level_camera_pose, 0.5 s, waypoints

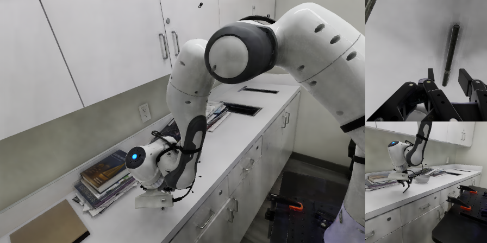R -175 637 610, 6 90 43, -100 3 7, 40. Camera 685, -7 45 89, 99 15 0
R456659403506590543400503507040

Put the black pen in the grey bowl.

R454667404503591542400500506040
